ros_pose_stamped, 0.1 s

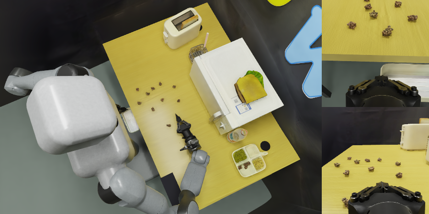R 369 19 26, -3 97 -26, 100 3 0, 0. L 108 196 -54, 68 -3 -74, 0 -100 4, 1. Camera 163 -211 1361, 10 23 -97, 91 -42 0
right_pose: {position: {x: 0.3692, y: 0.0187, z: 0.0256}, orientation: {x: -0.552, y: -0.570, z: -0.424, w: 0.436}}
right_gripper: {position: 0.0000}
left_pose: {position: {x: 0.1085, y: 0.1965, z: -0.0535}, orientation: {x: 0.932, y: 0.007, z: 0.363, w: 0.020}}
left_gripper: {position: 0.0014}

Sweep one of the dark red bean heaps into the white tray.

right_pose: {position: {x: 0.3678, y: 0.0213, z: 0.0185}, orientation: {x: -0.552, y: -0.572, z: -0.422, w: 0.436}}
left_pose: {position: {x: 0.1114, y: 0.1927, z: -0.0526}, orientation: {x: 0.931, y: 0.006, z: 0.364, w: 0.020}}
left_gripper: {position: 0.0000}
